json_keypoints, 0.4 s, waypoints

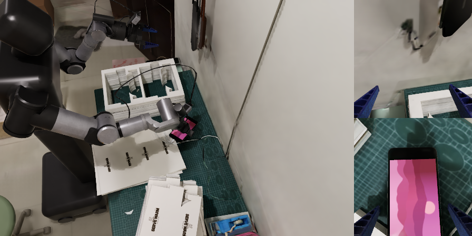R 569 -181 31, 34 27 -90, 62 -79 0, 97. L 537 212 310, 95 -16 -27, -16 -99 1, 103. Camera 366 -827 1201, 14 52 -84, 96 -26 0
{"right": {"points": [527.9, -213.8, 139.3, 532.6, -135.2, 31.4, 605.2, -227.2, 31.2]}, "left": {"points": [423.1, 231.3, 342.4, 527.2, 151.4, 311.0, 547.0, 273.1, 309.4]}}

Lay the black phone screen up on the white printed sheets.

{"right": {"points": [527.3, -213.6, 122.5, 532.6, -135.4, 14.7, 604.4, -226.3, 14.6]}}
